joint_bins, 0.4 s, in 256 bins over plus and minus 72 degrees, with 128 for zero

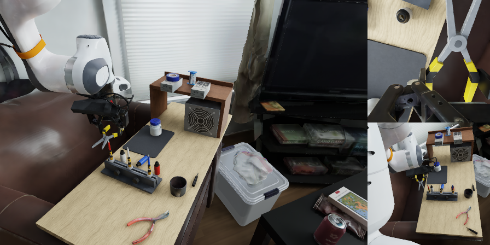R joints -7 30 13 -129 -12 163 -1, 558 76 298, 10 4 -99, -27 96 1, 70. Camera 45 -392 744, 81 29 -52, 36 -93 4

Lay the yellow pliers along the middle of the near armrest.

126 124 133 116 124 135 117 199
